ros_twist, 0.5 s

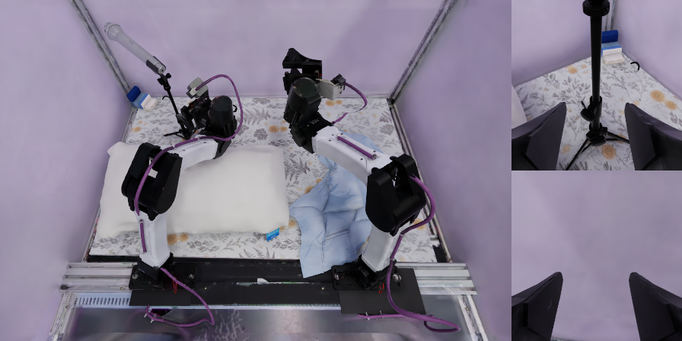R 526 -90 366, 96 -24 13, 8 -21 -97, 67. L 487 256 214, 56 83 1, 83 -56 1, 57. Camera -120 9 855, 51 2 -86, 1 -100 -2

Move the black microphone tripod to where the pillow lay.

right_twist: {linear: {x: 0.018, y: -0.005, z: 0.003}, angular: {x: 0.03, y: -0.01, z: -0.03}}
right_gripper: {position: 0.067}
left_twist: {linear: {x: 0.000, y: 0.000, z: 0.000}, angular: {x: 0.00, y: 0.00, z: 0.00}}
left_gripper: {position: 0.058}
